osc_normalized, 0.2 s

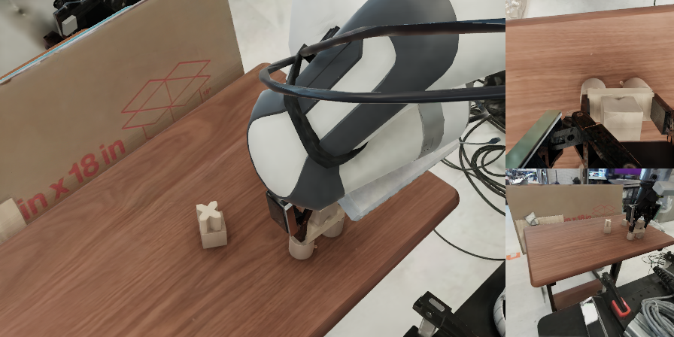R 510 -90 43, 0 0 -100, 3 100 0, 60. Camera 187 302 751, 47 -42 -78, -67 -74 0

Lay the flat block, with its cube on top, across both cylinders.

[-0.002, 0.000, 0.000, 0.000, 0.000, 0.000, 0.41]
